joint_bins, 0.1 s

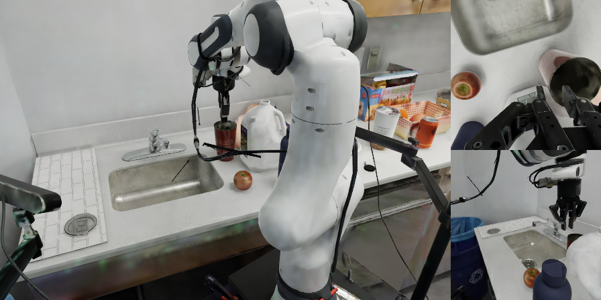R joints 5 2 -22 -117 -1 124 104, 558 -174 198, 9 -6 -99, 86 -49 10, 27. Camera -328 443 675, 71 -50 -49, -58 -82 -1

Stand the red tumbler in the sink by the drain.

127 129 127 129 129 128 129 79
